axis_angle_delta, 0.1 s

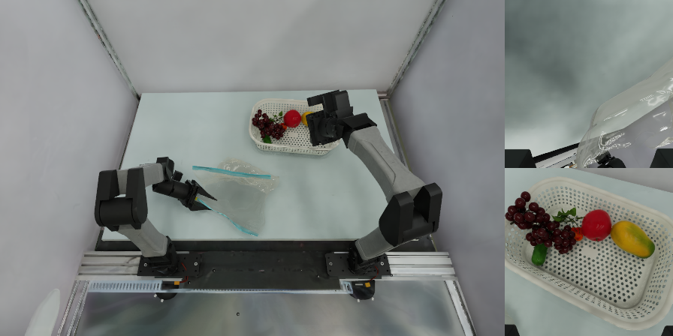R 368 -191 192, 61 21 -76, 31 -95 -1, 40. L 195 173 63, -2 -76 -65, 77 -43 48, 34. Camera -177 1 955, 50 3 -87, 0 -100 -3

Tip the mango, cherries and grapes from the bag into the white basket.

right position: 0.0 0.0 0.0; gripper: 4.0
left position: 0.2 0.0 -0.3; rotation: 0.49 -0.87 0.00 0.8; gripper: 3.7
